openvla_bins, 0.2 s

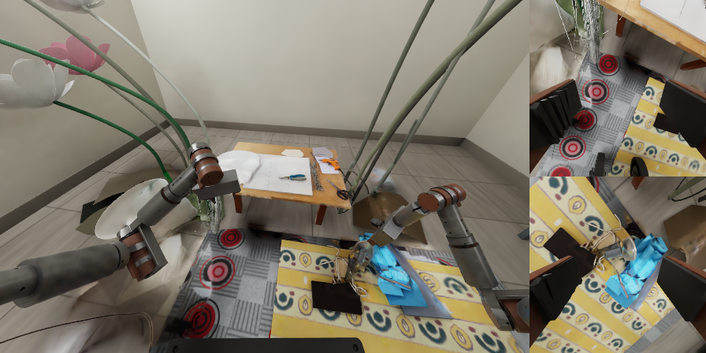R 449 237 720, -1 60 80, 77 -51 39, 72. L -158 81 702, 2 50 87, 97 -22 11, 72. Base. Camera 699, 0 -79 -61

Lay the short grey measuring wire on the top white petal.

128 128 128 128 128 128 255 134 134 127 127 130 148 254 128 128 128
